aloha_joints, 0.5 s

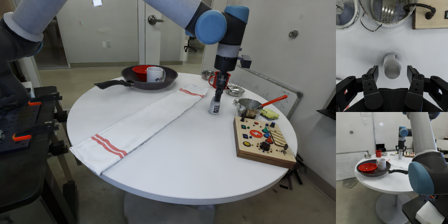R joints -201 -41 69 -118 -90 14, 766 -148 82, 0 0 -100, -58 -82 0, 52. Camera 368 -672 361, 29 81 -51, 95 -31 6
[-3.506, -0.720, 1.204, -2.057, -1.570, 0.249, 0.61]

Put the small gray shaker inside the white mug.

[-3.505, -0.720, 1.210, -2.061, -1.570, 0.249, 0.14]
